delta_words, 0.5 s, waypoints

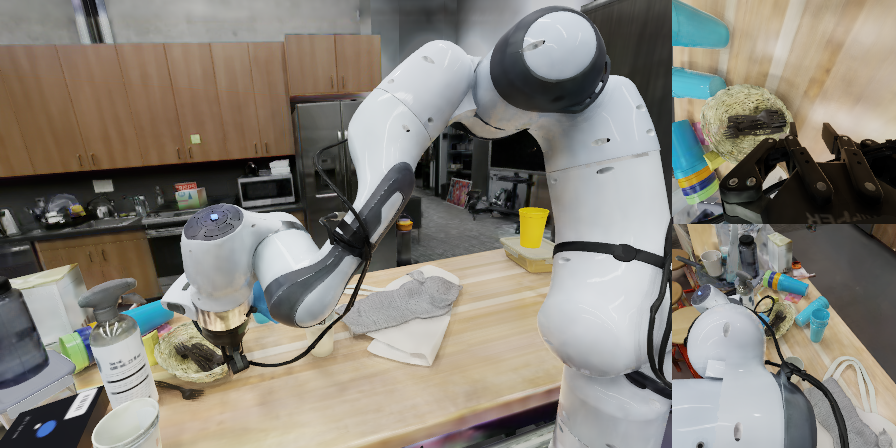R -233 387 472, -23 90 37, 51 43 -74, 39. Camera 470, -2 27 96, 100 8 0

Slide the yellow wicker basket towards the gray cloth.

R left 21 up 8 away 5 cw 1 tipleft 1 close 1
